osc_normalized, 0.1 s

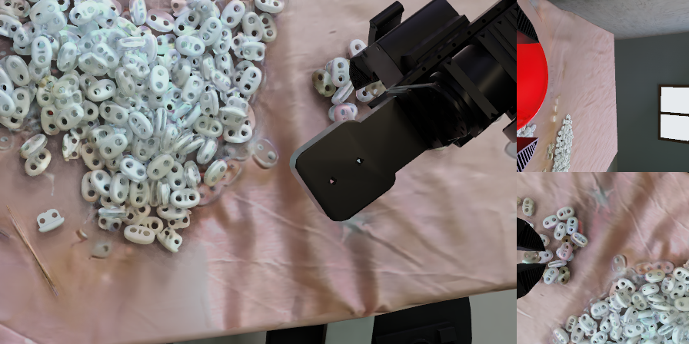R 472 -315 47, 1 1 -100, 87 49 1, 13. L 480 223 242, 95 -15 -26, -16 -99 1, 94. Camera 439 -60 858, -2 -19 -98, -14 -97 19

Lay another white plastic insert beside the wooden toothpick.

[-0.056, 0.071, 0.004, 0.001, 0.009, 0.012, 1.00, 0.000, 0.000, 0.000, 0.000, 0.000, 0.000, -1.00]
